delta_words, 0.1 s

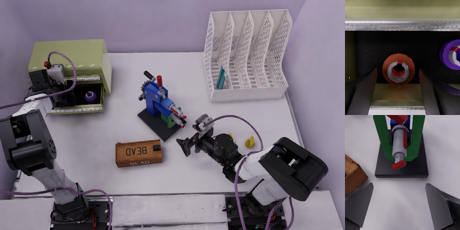R 75 867 430, -69 18 70, 72 1 70, 86. L -425 878 583, -6 73 68, 100 0 9, 66. Camera 952, 2 86 51, 100 -2 0

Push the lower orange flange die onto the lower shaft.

R right 0 tipaway 0 open 1 L close 24
